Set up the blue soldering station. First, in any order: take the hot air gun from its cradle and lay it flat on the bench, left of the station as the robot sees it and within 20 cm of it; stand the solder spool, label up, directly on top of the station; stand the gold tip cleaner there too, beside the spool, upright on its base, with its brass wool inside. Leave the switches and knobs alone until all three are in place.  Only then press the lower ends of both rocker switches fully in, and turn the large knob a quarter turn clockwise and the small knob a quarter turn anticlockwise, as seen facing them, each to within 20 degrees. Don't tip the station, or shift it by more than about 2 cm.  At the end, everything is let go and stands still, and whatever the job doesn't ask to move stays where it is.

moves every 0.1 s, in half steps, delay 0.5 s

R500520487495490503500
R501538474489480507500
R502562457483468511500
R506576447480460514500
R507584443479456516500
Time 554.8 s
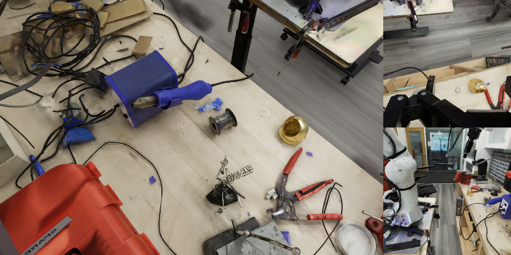C563 R561564392537593494548475416088e610495490

R505586441477454518500
R504584443477454518500
R502582442476454516500
R502582442476454516500
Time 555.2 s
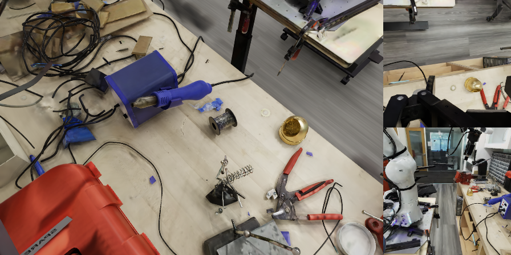C563 R560569389535593493557473422088e609495489

R504582440476454516500
R506582440474454515500
R508582438474454515500
R508580438474454515500
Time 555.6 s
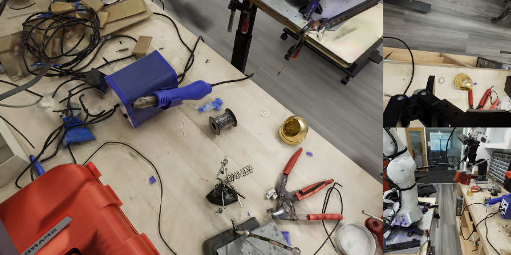C563 R561582380529595490575471440088e606494486

R506580437474454515500
R506580437476454513500
R506582437476454513500
R505582436474454515500
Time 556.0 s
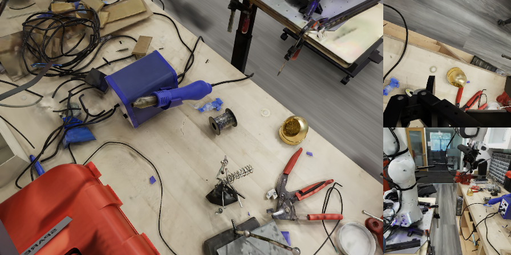C563 R561594372524596485588472462088e603494481

R506582434474454515500
R506582434474454515500
R506582434476454516500
R503582434476454516500
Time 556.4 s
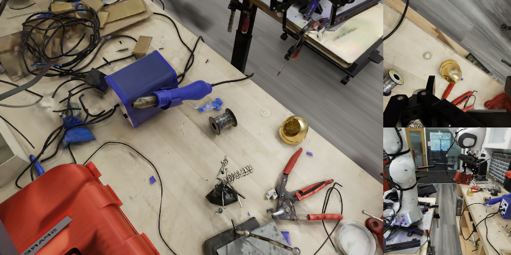C563 R562606364520596479596477487088e598494474

R502576433476456516500
R499556442480466512500
R498548446484474510500
R499538449485478508500
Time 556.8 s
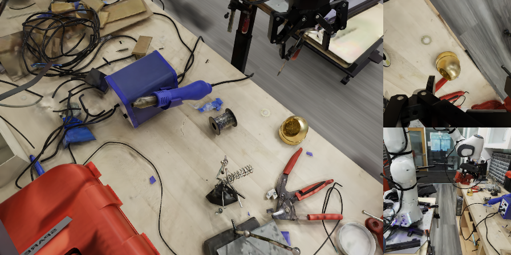C563 R563618356519594473598484512088e593496464

R499534452486480507500
R499530457488482505500
R497522463490488505500
R496518468492492504500
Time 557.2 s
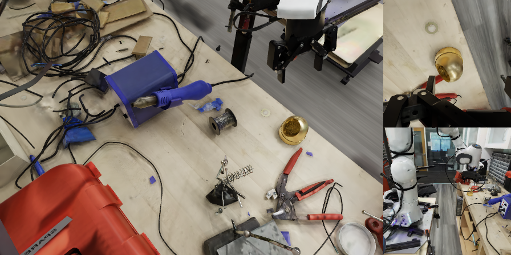C563 R564630350519593468594492532088e589499454

R496514471492496504500
R496514473493496502500
R498514475493498502500
R497514476494498500500
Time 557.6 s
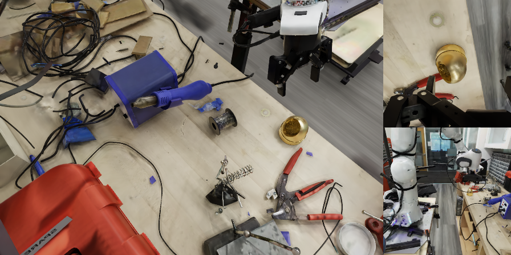C563 R564635346519592465591497542088e587502449

R497512476494498500500
R494508479
R493502481
R493498484
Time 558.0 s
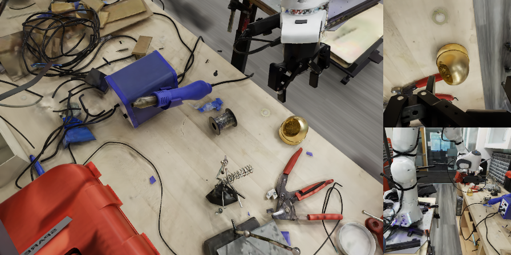C563 R565638344519591465590498544088e585503445

R494496485
R494496485
R493496486
R493496489
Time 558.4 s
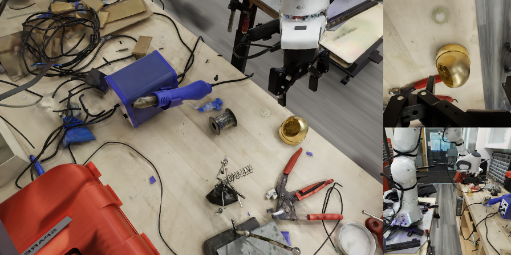C563 R565641343520591464589498545088e584504444

R495498493
R498500496
hold
hold
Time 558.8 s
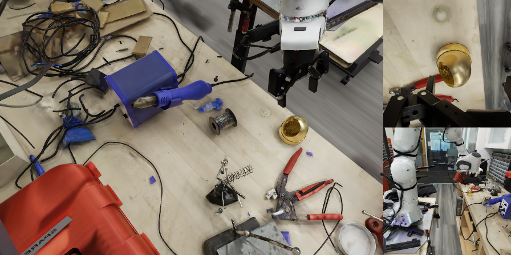C563 R565641342520591464589499545088e584505443

hold
hold
hold
R502518491
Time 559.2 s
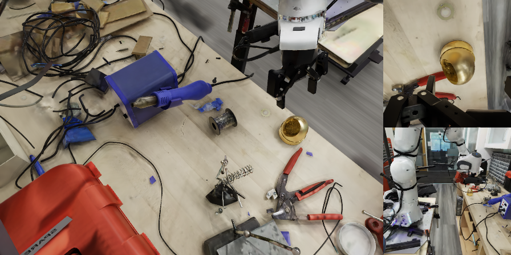C563 R564640341519591462589500545088e583505443

R503538481
R506560471
R507576464
R510586461
R511588457
R510578461
R508568462
R506554468
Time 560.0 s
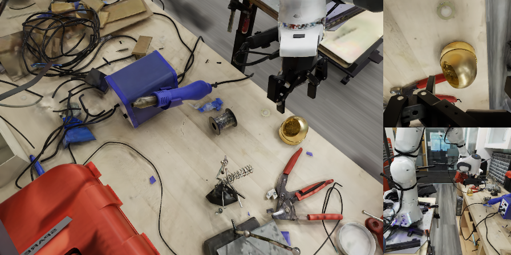C563 R565645339519591462589500545088e582508439

R505542473
R504532477
R503524481
R502514486
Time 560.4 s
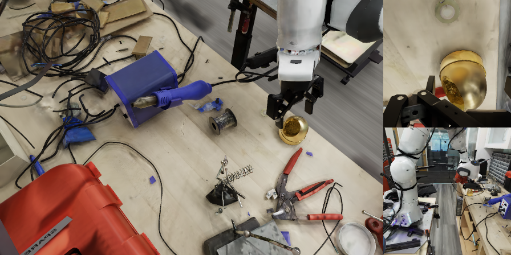C563 R567657335519591463589499545088e578515430

R501506490
R500502494
hold
R501500498499500502460
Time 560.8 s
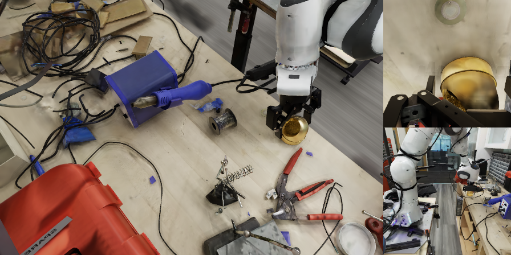C563 R568663332519591463589499545088e575520426

R501500498499500502460
R500500500500500500460
R502502501500500500460
R502504504503498500460
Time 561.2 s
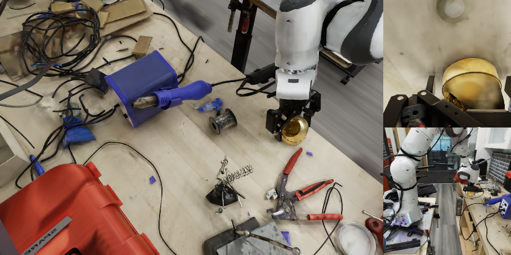C563 R568665330520591463589499545088e575522424

R502506507503498500460
R502506507503498500460
R502506507
R502506507
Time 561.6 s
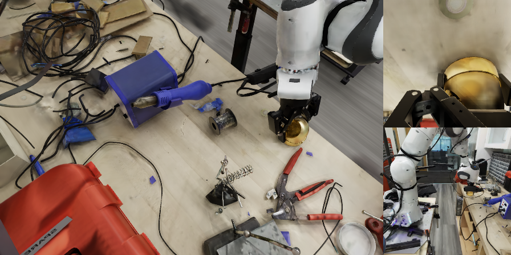C563 R568664330519590462590500545067e575522424

R502506507
R502506507
R502484507
R500462506
R481438510
R460412513500498500490
R426386519500496500490
R401370527498492499490
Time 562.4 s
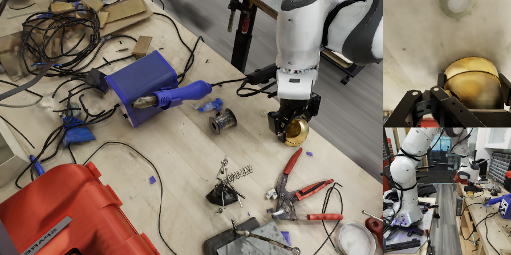C563 R568664330519590462589500545067e575522424

R386362532498492499490
R380362537498490499490
R379366534498490499490
R382368528497488500490
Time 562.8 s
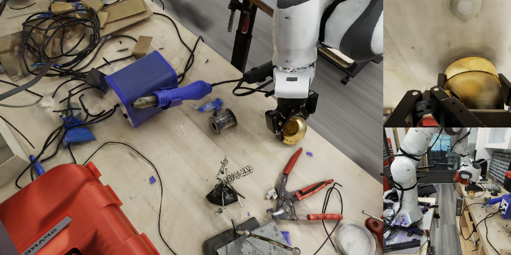C563 R565661330520591464588500548067e576520426

R390376522497488500490
R394382517497486500490
R405398514497488500490
R412412512496490502490
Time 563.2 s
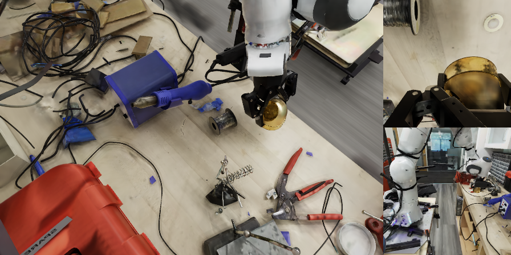C563 R547646335522591465585499552067e575513435

R413432513496492502490
R412448514496492502490
R409458515497494500490
R401466508497494500490
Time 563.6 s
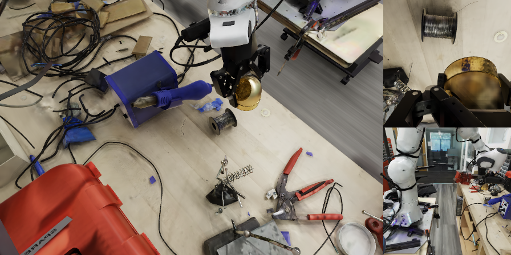C563 R530631339524591467582499557067e572509442

R397472504497492500490
R395476497497490500490
R393478493497490500490
R391478492497490500490
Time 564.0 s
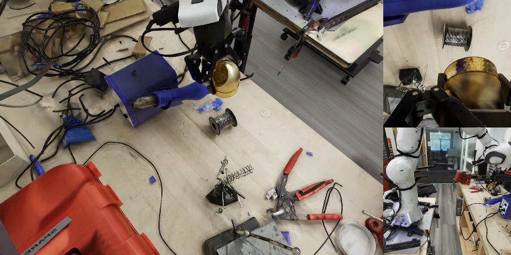C563 R517624343525591467580499560067e569509444

R391476489496490502490
R390476491496490502490
R388474489494490500490
R388474489496490499490
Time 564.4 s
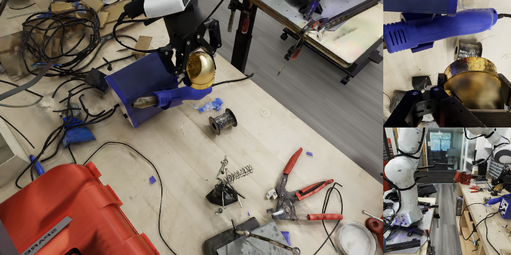C563 R504622347526591469578499562067e564512444

R387474491497490500490
R391474489496490502490
R401474487496490502490
R414474485496492502490
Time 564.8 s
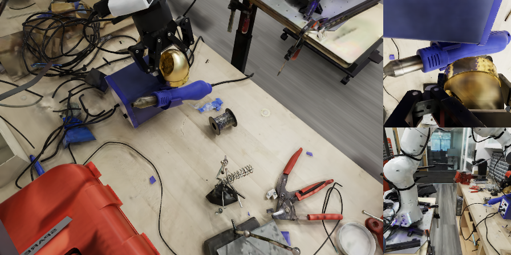C563 R489622349528591470576499565067e556519441

R426482485496492502490
R439488485496494502490
R449490486495494503490
R456490487495496503490
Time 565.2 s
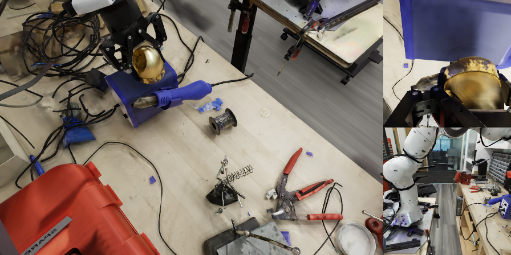C563 R476621351530591471573498568067e548528440

R462486489495496503490
R467482490
R472482490
R477486491
